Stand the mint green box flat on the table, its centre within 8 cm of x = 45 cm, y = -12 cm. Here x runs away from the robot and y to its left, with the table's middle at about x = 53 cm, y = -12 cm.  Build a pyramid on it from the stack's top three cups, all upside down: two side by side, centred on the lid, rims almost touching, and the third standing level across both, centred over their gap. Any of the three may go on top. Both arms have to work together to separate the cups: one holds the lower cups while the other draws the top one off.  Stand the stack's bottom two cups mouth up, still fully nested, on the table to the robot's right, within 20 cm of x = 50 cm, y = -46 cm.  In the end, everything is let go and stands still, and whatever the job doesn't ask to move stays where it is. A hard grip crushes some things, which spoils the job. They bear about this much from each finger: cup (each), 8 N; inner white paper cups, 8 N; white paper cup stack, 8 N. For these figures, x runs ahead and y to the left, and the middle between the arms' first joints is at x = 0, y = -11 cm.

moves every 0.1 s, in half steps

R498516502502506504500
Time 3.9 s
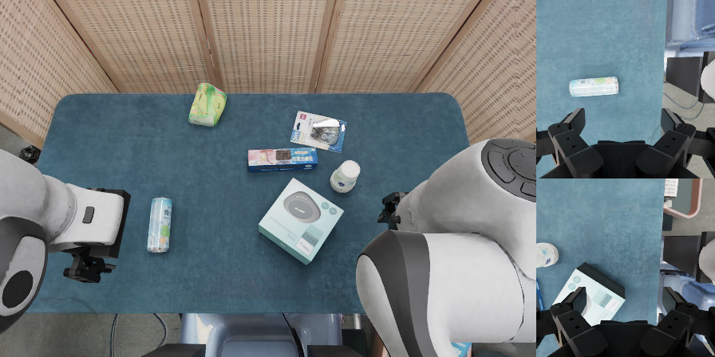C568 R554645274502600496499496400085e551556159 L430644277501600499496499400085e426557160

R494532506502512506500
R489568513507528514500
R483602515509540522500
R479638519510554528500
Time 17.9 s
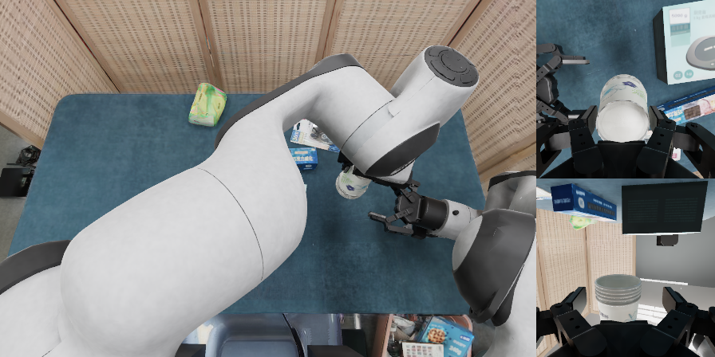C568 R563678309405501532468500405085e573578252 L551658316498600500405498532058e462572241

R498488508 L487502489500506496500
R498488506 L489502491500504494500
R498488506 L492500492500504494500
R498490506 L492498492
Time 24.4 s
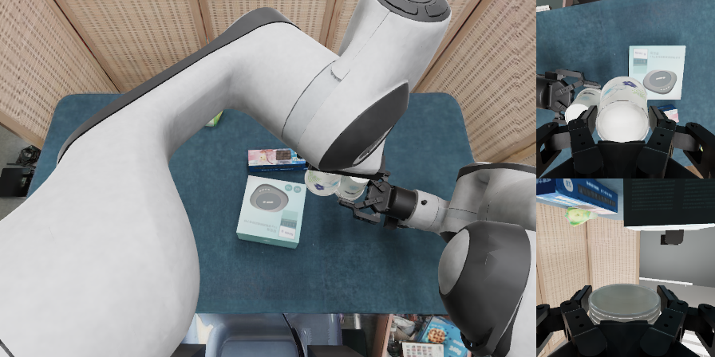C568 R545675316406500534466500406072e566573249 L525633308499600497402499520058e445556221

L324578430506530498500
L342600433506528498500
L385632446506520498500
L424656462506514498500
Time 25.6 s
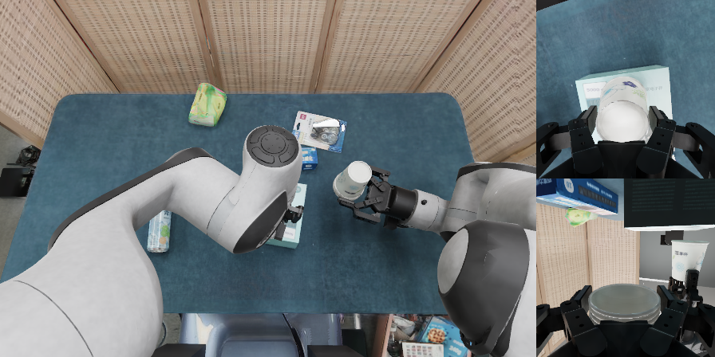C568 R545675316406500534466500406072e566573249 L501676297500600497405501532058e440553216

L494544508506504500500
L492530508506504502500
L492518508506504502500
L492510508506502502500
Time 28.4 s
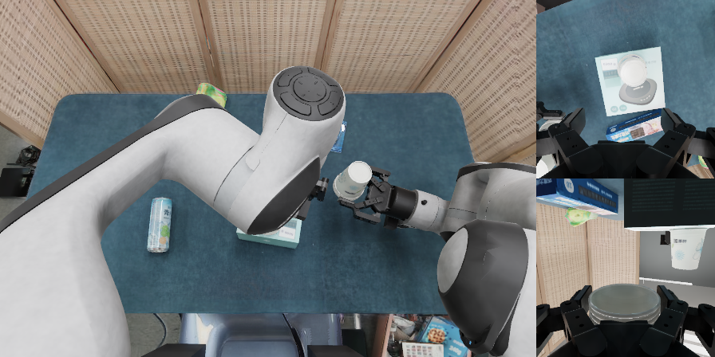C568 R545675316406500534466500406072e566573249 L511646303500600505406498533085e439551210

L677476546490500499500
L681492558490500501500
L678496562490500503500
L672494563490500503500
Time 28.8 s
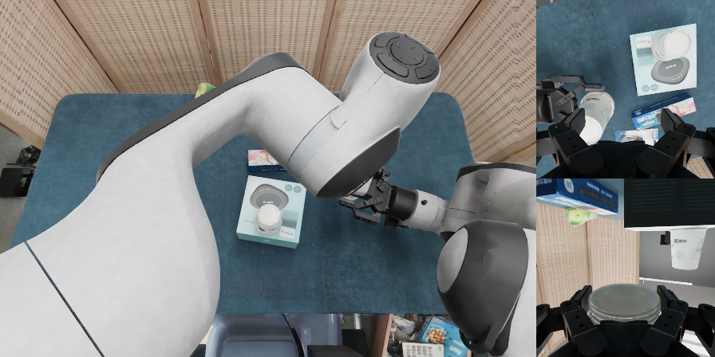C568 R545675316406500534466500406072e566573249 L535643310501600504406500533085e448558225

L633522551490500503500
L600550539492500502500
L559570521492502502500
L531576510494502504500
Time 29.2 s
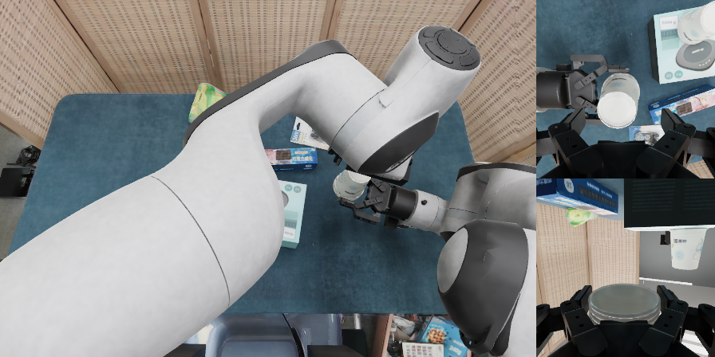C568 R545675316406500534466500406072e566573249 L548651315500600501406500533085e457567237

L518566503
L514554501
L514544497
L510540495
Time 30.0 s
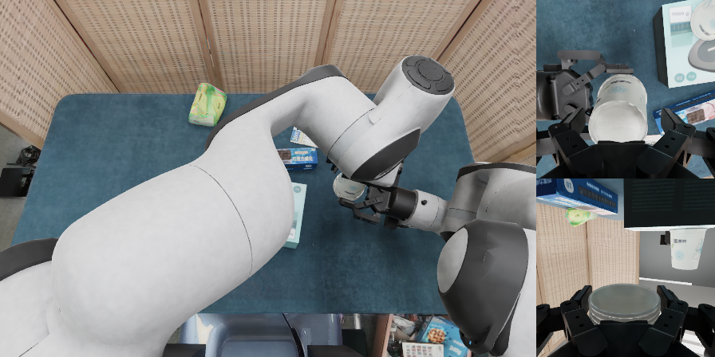C568 R545675316406500534466500406072e566573249 L549663316500600499406500533085e460571241

L506498494
L506498494
L504498494
L502496496
L498496500
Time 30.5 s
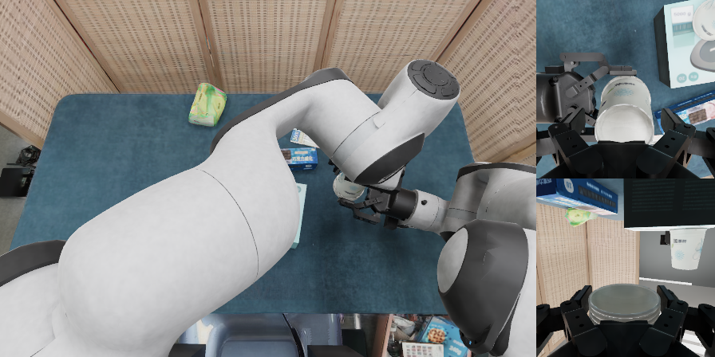C568 R545675316406500534466500406072e566573249 L550663315499600500406500534085e460571241

L496494502
L496494502
L498494500
hold
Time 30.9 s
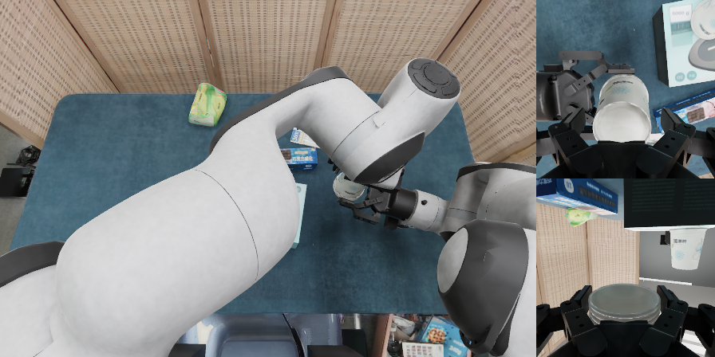C568 R545675316406500534466500406072e566573249 L550663316499600500406499534085e460571241

hold
hold
L500502496
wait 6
L498502498498500500473
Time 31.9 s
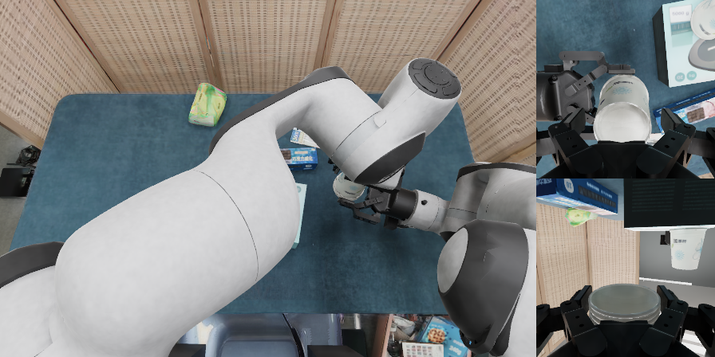C568 R545675316406500534466500406072e566573249 L550662315499600500406499534084e460571241

L498500498498500498473
L500500498498500498476
L500500500498500498485
L500500500500500498494
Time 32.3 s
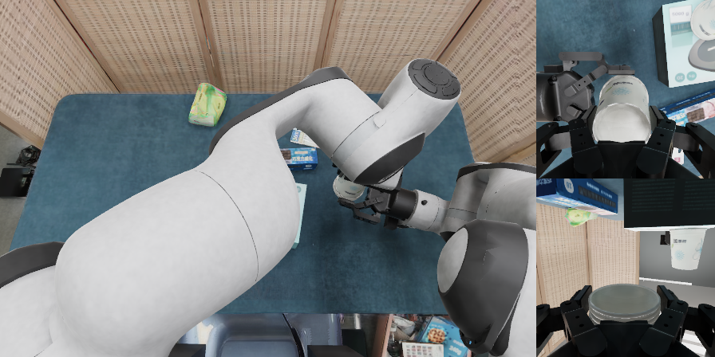C568 R545676316406500534466500406072e566573249 L550663315499600500406499534058e460571241

hold
L500500500500482498500
L500500500500466498500
L500500500500450500500
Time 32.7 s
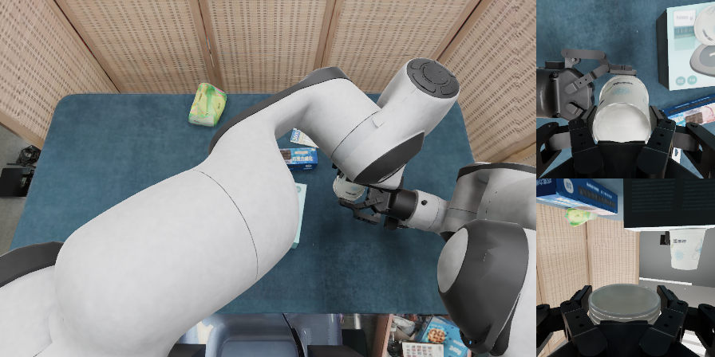C568 R545676316406500534466500406072e566573249 L550663315500600500403500526058e460571241

L500500500500442500500
L500498500500456500500
L500498500502474500500
L502498500502486502500
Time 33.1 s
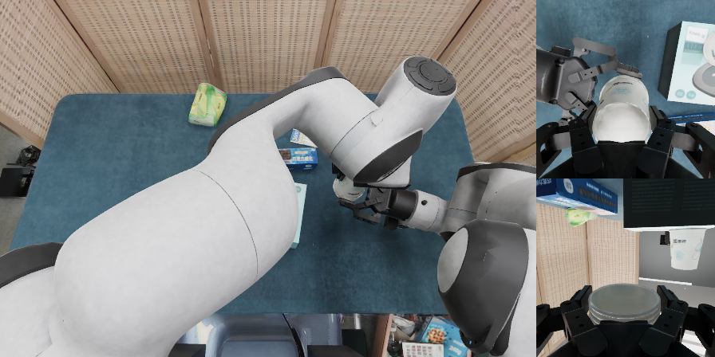C568 R545676316406500534466500406072e566573249 L550663315500600499400500507058e460571240

L502498500502492502500
hold
hold
hold
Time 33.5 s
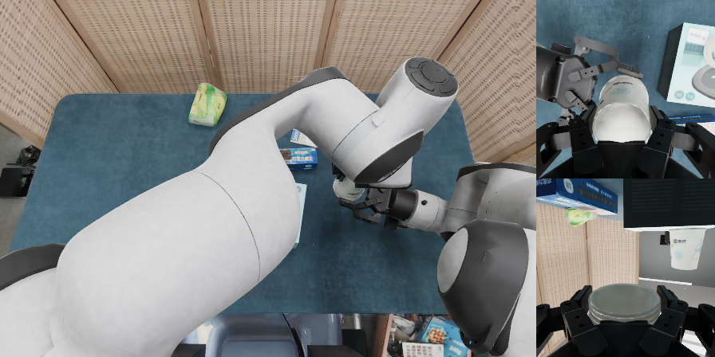C568 R545676316406500534466500406072e566573249 L550663315500600499400500505058e461571240

hold
hold
hold
hold
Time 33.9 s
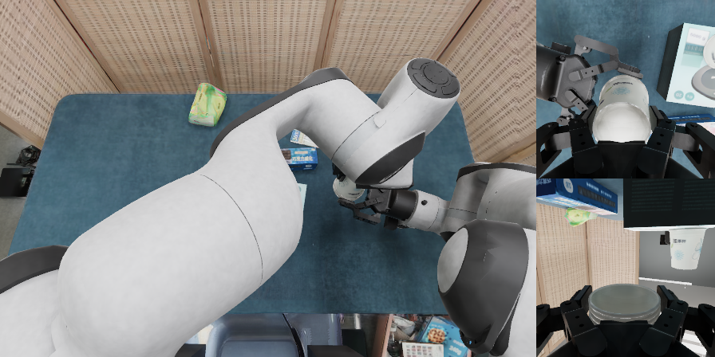C568 R545675316406500534466500406072e566573249 L550663315499600500400499504058e461571240

hold
L500486500500498500500
L500472500500496500500
L500446500
L500424500500494500500
L500394502
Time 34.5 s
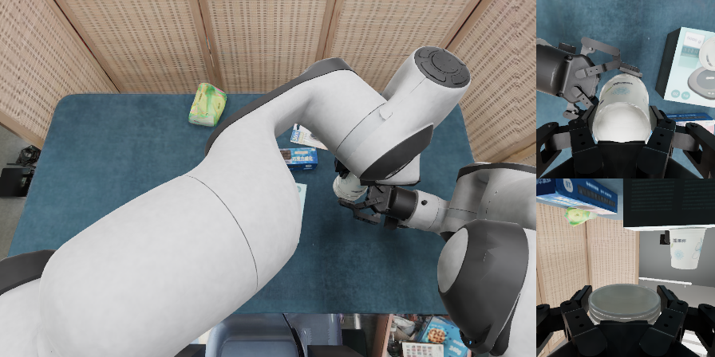C568 R545675316406500534466500406072e566573249 L550656315500600500400500502058e460569238

L500374502
L482370505500504500500
L464372506500508500500
L414430511498522500500
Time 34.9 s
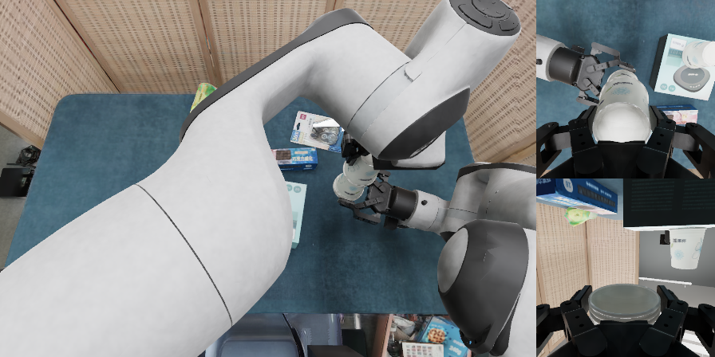C568 R545675316406500534466500406072e566573249 L548636315500600501400500502058e458566234

L369486517498534500500
L331534521496540500500
L311560518498542500500
L318588510500542500500
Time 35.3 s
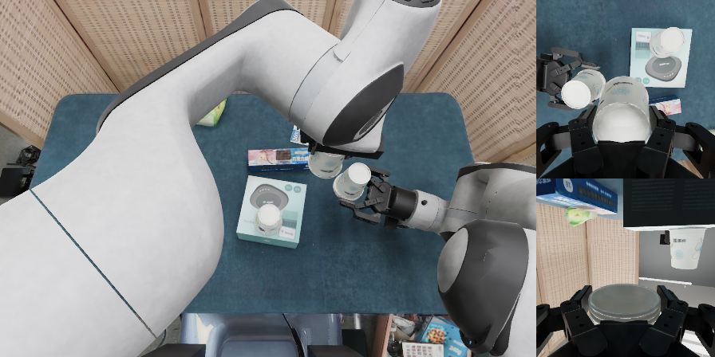C568 R545675316406500534466500406072e566573249 L527638319499600499402500518058e449560230

L334604501502540500500
L383632490502532498500
L425654486502524498500
L463654486502516498500
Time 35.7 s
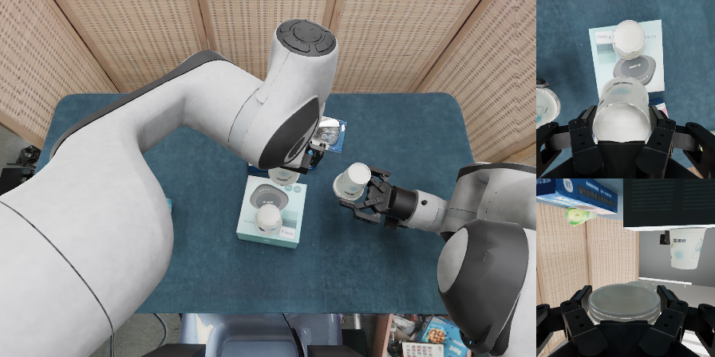C568 R545675316406500534466500406072e566573249 L509655320499600499404500529058e443557227

L485646489502512498500
L494620492502510500500
L494600498504510500500
L494582500504508500500
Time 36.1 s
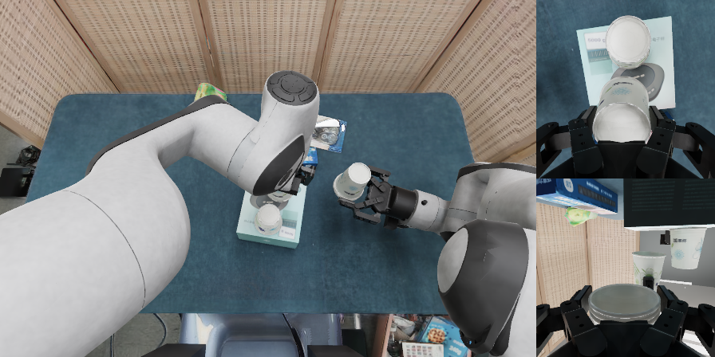C568 R545675316406499534466500406072e566573249 L508673317501600497405501530058e444559230

L492572500506508502500
L492564500506508502500
L492560500506508502500
L494544502504506502500
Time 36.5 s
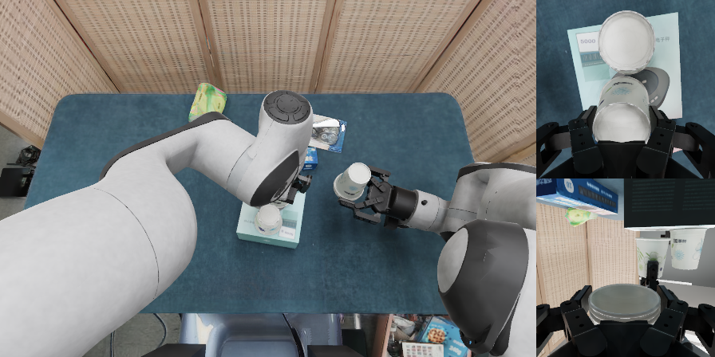C568 R545675316406500534466500406072e566573249 L507680315501600498405502531058e445560232

L496530506504506502500
L498518508504506502500
L499514510506506502500
L499514510506506502500
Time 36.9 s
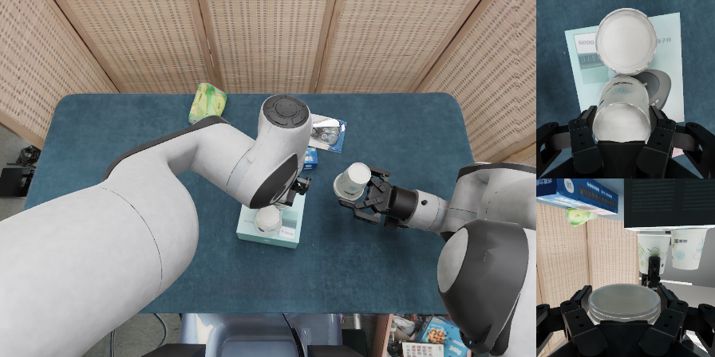C568 R545675316406500534466500406072e566573249 L507682315501600498405501532058e445560233

L499514510506506502500
L498512508504504502500
L500510504
L500506504
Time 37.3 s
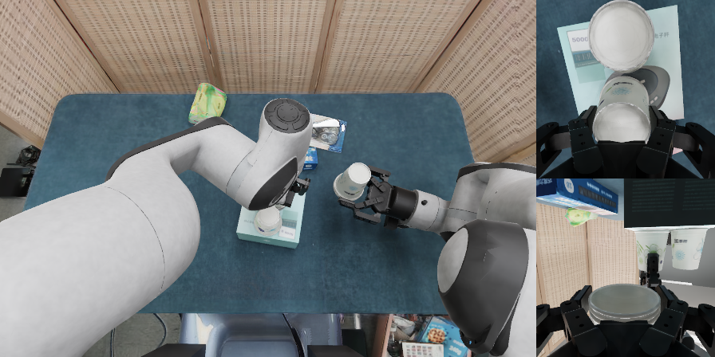C568 R545675316406500534466500406072e566573249 L507683316500600500406500534058e445561233

hold
hold
hold
hold
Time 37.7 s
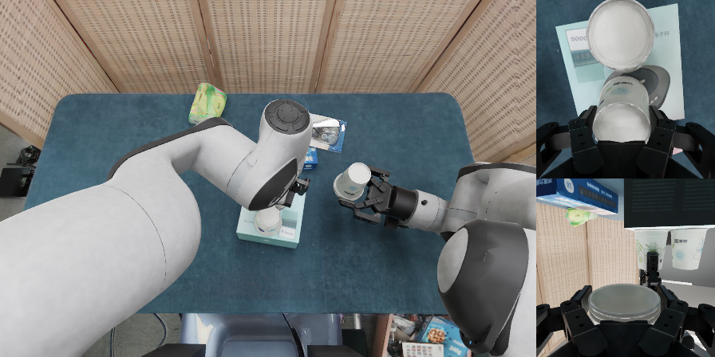C568 R545675316406500534466500406072e566573249 L507684316500600500406500534058e446561234

L500498500498500500527
L502500500498500500527
L502500500498500500525
L502500500500500500516
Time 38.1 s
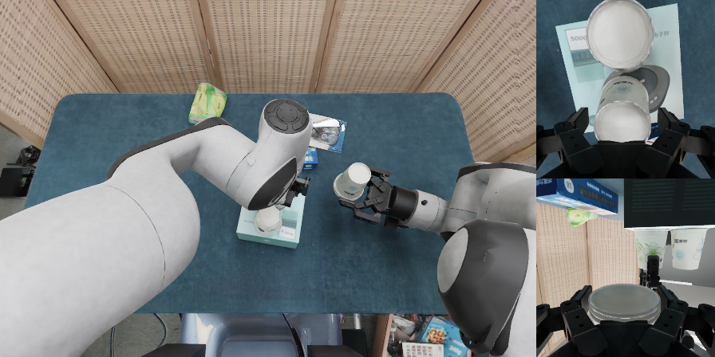C568 R545675316406500534466500406072e566573249 L507684316500600500406500534081e445561234

L502480500500500500507
L502462500
L500422500
L496386496
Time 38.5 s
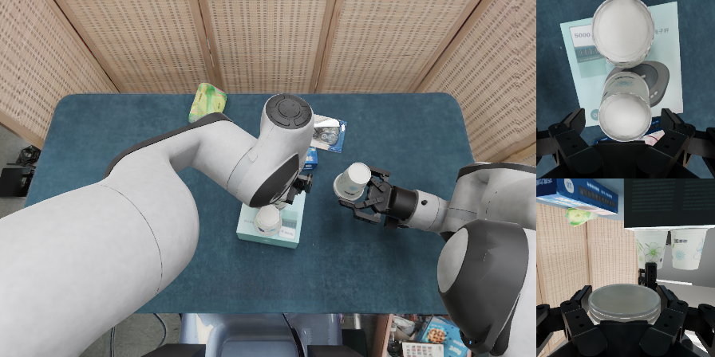C568 R545675316406500534466500406072e566573249 L508679317500600501406500534085e445560232

L500344492
L505318486
L549330481
L591354477496502498500
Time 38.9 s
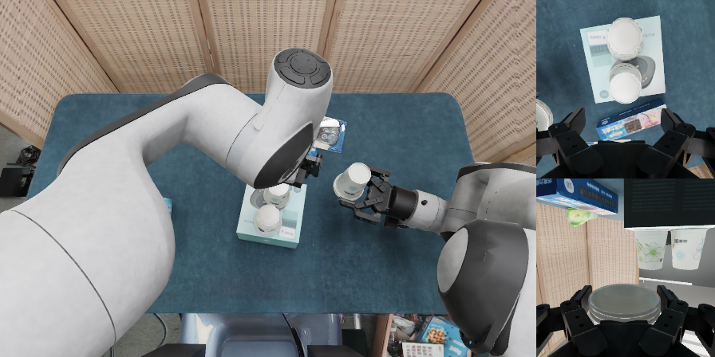C568 R545675316406500534466500406072e566573249 L510656318499600503406498533085e443556225

L637404476494502496500
L669446477492502496500
L683474484492502498500
L686490494492500500500
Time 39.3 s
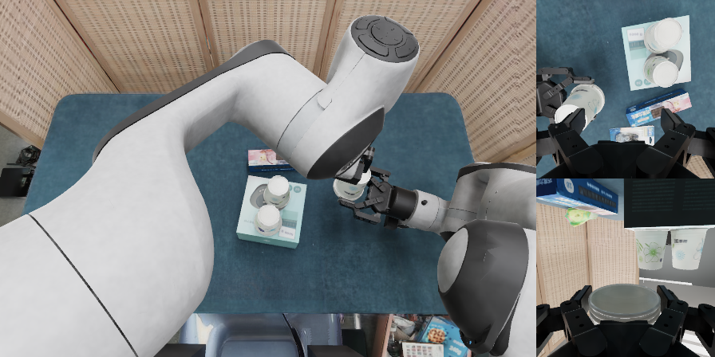C568 R545675316406500534466500406072e566573249 L532644314501600503406500534085e448559228

L654520503492500502500
L623544507494500502500
L575568510494500502500
L540580508
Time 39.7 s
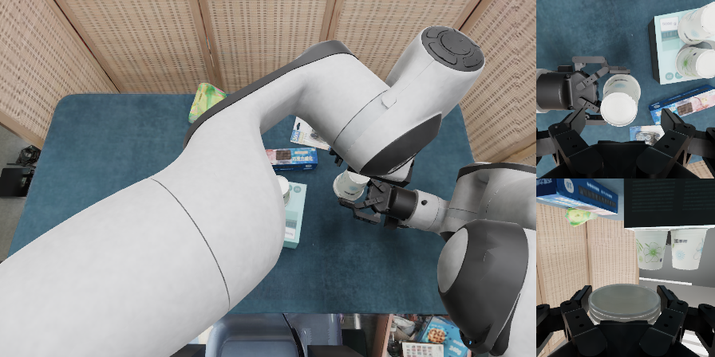C568 R545675316406500534466500406072e566573249 L548650314500600501406500533085e457567237

L518576505
L512566503
L510554501
L506546500
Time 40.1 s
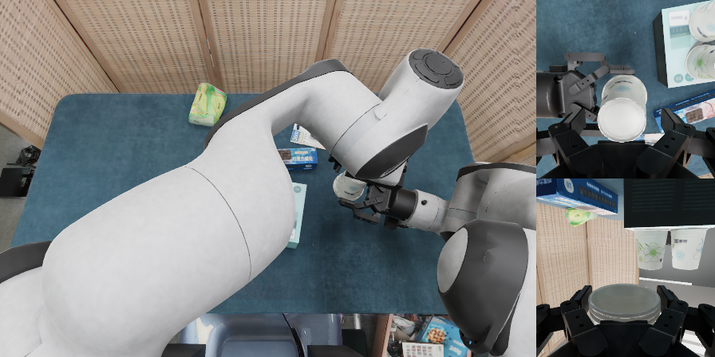C568 R545675316406500534466500406072e566573249 L550660315500600499406501533085e460571241

L504530498
L502518496
L500508496
L500502496
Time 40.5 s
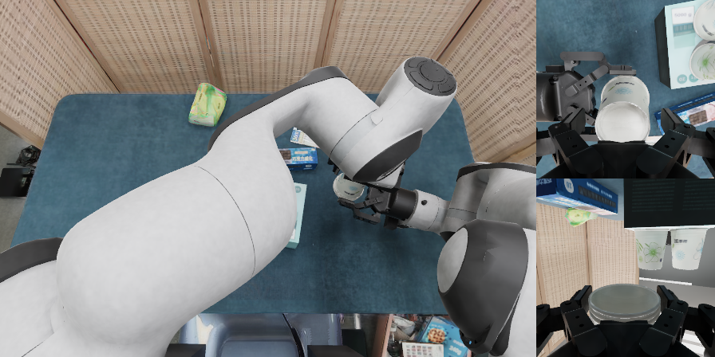C568 R545676316406500534466500406072e566573249 L550663315500600498406501533085e460572242

L500502496
L500502496
L500502494
L500500494
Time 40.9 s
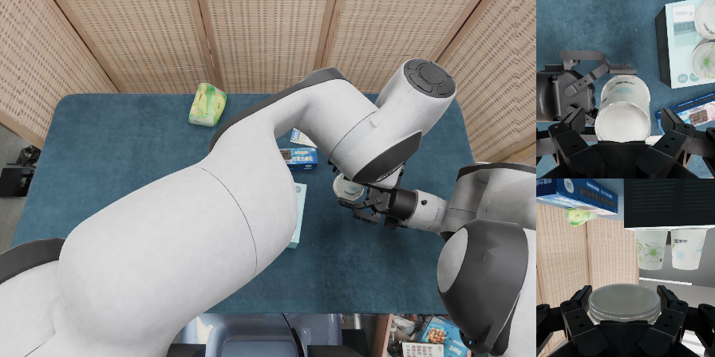C568 R545675316406500534466500406072e566573249 L550664315500600499406501533085e460572241

L500498494
L498494496
L496494498
L496494500
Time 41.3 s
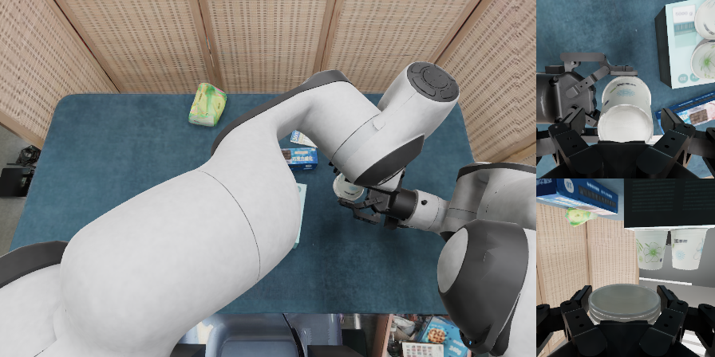C568 R545675316406500534466500406072e566573249 L551664315500600500406500534085e461571241

L496498500
hold
hold
hold
